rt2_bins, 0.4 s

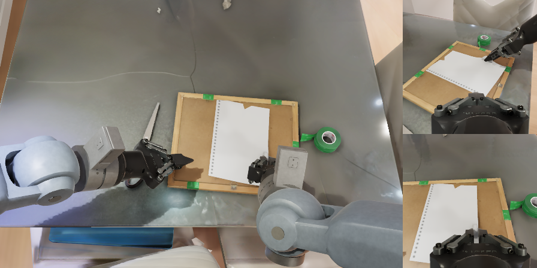R 501 16 37, 61 18 -77, 24 -97 -3, 9. L 427 158 73, 53 -59 -61, -74 -68 2, 0. Camera 133 52 867, 41 12 -91, 34 -94 3

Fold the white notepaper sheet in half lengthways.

0 126 127 132 130 128 129 255 127 123 127 127 126 119 255
